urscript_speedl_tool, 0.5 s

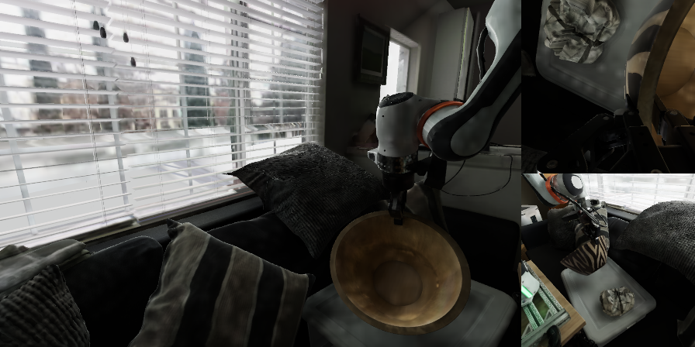R 384 285 676, 22 94 24, -56 33 -76, 18. Camera 732, -1 21 98, 100 3 0

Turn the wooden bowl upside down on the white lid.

speedl(in_tool([0.016, 0.052, -0.060, 0.73, 0.00, 0.00]), a=5)
rq_move(255)
